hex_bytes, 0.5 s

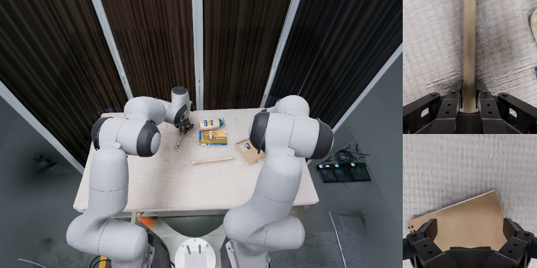R 394 1086 677, 9 100 1, 6 0 -100, 85. L -108 1117 776, -1 100 -1, 95 1 -32, 14. Camera 1137, 0 83 56, 100 0 0

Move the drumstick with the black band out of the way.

8008008008008008000027FC8057CF8058177FA86D
